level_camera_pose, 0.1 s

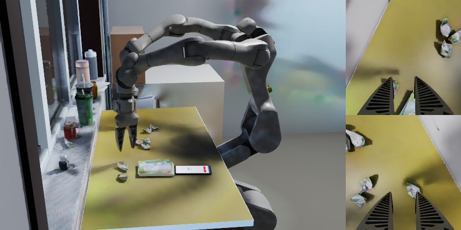R -247 737 2013, -3 100 -5, -92 0 39, 59. L -210 732 1590, -4 100 5, 82 0 57, 54. Camera 811, 0 34 94, 100 0 0
R438684753497600495408500539059 L447683648496600505582500557054

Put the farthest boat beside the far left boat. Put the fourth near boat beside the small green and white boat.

R443684751497600495412500548061 L449683656496600505579500561054
